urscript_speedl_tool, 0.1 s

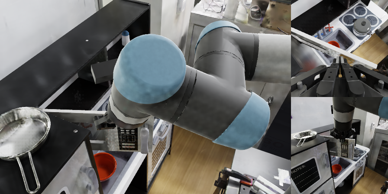R -50 417 354, -19 87 46, 92 0 39, 1. Camera 772, 0 70 72, 100 0 0

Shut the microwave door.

speedl(in_tool([0.049, 0.022, 0.029, 0.06, 0.00, -0.11]), a=5)
rq_move(254)
